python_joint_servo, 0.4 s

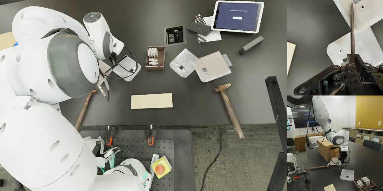R joints 8 36 4 -114 7 149 74, 579 136 171, -4 10 -99, 93 36 0, 10. Camera 147 -203 954, 28 20 -94, 3 -98 -20
arm.servo_j([0.137, 0.624, 0.066, -1.995, 0.123, 2.600, 1.284])
arm.gripper.move(0.010)

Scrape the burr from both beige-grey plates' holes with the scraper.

arm.servo_j([0.153, 0.625, 0.058, -1.993, 0.108, 2.600, 1.291])
arm.gripper.move(0.000)
